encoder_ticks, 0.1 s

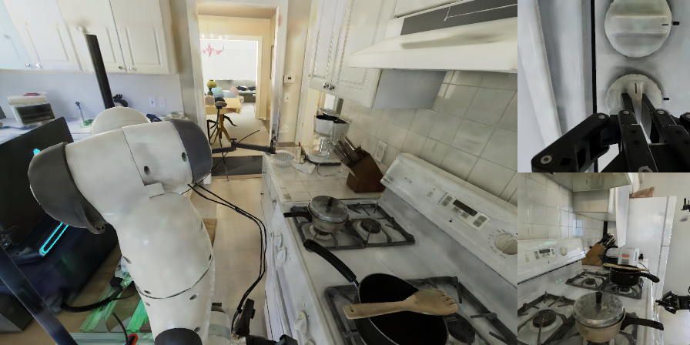R joints -64 43 10 -137 118 111 -91, 449 -254 -63, 96 10 -27, 27 4 96, 12. Camera 306 -519 614, 2 88 -47, 100 -1 3
1321,2538,2163,490,3390,3312,1015,12

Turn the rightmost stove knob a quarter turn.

1321,2538,2163,490,3390,3312,1014,4
